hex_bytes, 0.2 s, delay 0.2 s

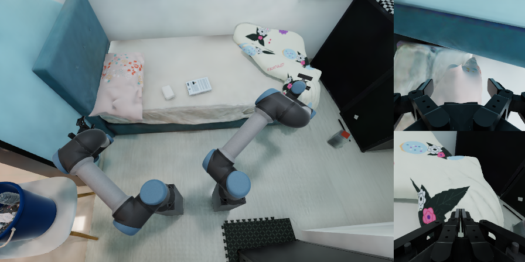R 768 1046 921, 53 61 60, 81 -14 -58, 3. L -819 1134 676, -14 26 96, -29 -93 21, 85. Camera 1231, -1 89 46, 100 1 0

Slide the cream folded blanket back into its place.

84E8158608267E5857FFF800800800800800800000
